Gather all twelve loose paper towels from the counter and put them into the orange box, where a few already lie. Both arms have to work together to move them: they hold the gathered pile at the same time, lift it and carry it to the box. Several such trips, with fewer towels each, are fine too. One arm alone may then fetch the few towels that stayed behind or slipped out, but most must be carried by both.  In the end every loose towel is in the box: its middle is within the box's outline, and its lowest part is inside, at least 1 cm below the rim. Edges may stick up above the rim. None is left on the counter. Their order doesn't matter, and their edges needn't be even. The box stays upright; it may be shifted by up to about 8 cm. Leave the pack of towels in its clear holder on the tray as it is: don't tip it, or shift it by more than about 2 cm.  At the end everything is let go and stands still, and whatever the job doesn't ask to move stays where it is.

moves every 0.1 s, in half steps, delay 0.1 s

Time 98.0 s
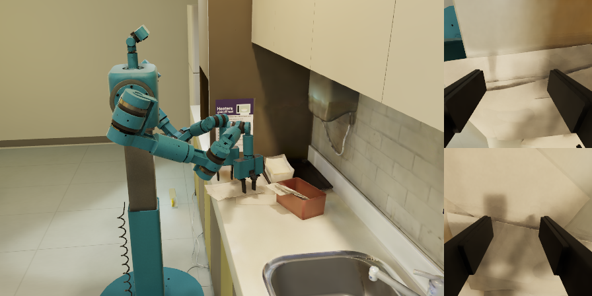C520 R532713686505600494417501444047e496640623 L502712718501600495598500519062e448670762

R510488512497478495500 L475490494500512500500
R510488512497478495500 L477492495500512500500e500502512
R510490512495478495500e493494521 L477492495500512500500e502502514
R510492512495478495500e491496523 L478492497500514500500
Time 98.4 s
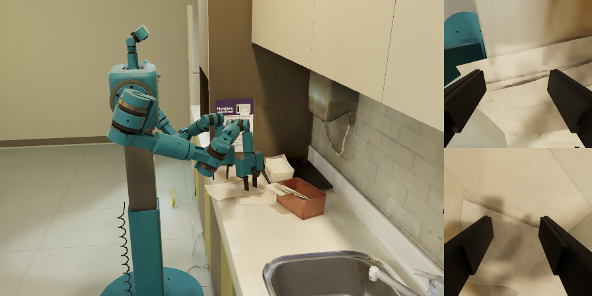C520 R535710689510599492429502430047e496638626 L496710717500600495600500509062e447671763

R508492513495478495500 L477494495498514500500
R510490514495478495500 L475494492498512500500
R510492514495478495500 L475496492500512500500
R512494514495478495500 L475496490500514500500
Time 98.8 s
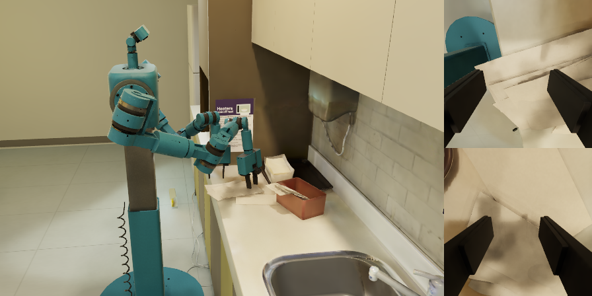C520 R537709691514598490442501419047e495636630 L491709715500600494600500500062e446672764

R512496514495476495500 L475498490500512500500e501502510
R510496514495476495500 L475500490498512500500e502502512
R510496514497480493500 L477502491498512500500
R512496514499482494500 L479502489500510500500
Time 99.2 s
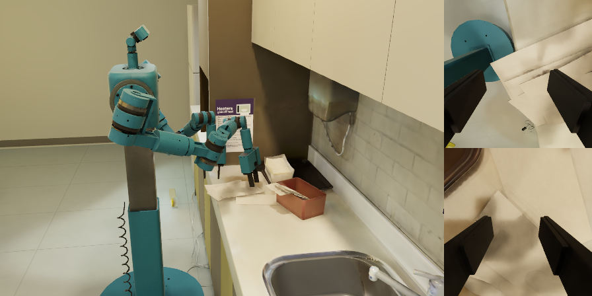C520 R539708694520597490457500410047e494634633 L486709713499600493600500490062e444673765

R512498514499484494500e491508507 L478504487500508500500
R512500514499484494500e491510507 L478506487498508500500
R508502517499482496500 L478508487498510500500e499502510
R510502516499484494500 L478508487500510500500e501500510
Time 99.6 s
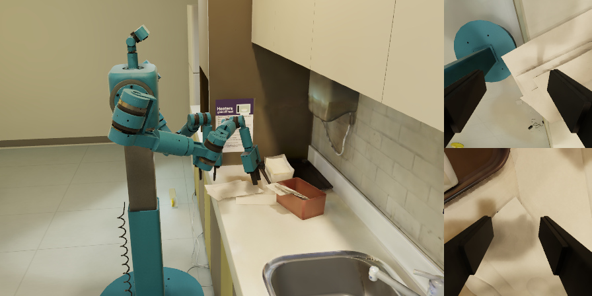C520 R542707698526596493470501405047e493634634 L480710710499600492599500483062e442674765

R510502516501484494500 L479508489500510500500
R510504514499482496500 L480508487498510500500
R510504514499484494500 L480508485498508500500
R510504514501484494500 L480508485500508500500
